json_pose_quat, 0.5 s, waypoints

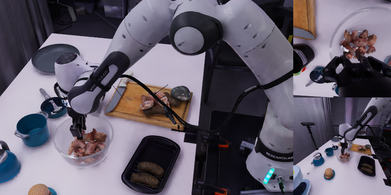R 668 -52 66, 0 -1 -100, -11 99 -1, 47. Camera 260 712 970, 15 -74 -66, -98 -20 0
{"arm": {"position": [0.668, -0.052, 0.066], "rotation": [0.001, 0.053, -0.999, 0.004], "gripper": 0.047}}

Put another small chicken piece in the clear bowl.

{"arm": {"position": [0.668, -0.050, 0.070], "rotation": [0.000, 0.049, -0.999, 0.000], "gripper": 0.046}}
